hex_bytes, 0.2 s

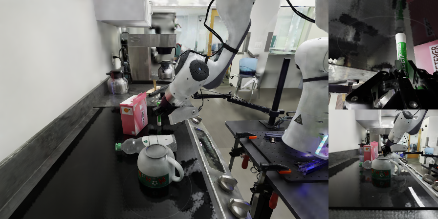R -22 328 699, -38 71 60, -84 1 -54, 16. Camera 403, 0 40 91, 100 0 0

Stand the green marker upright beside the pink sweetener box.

8297FB828800800800FFE
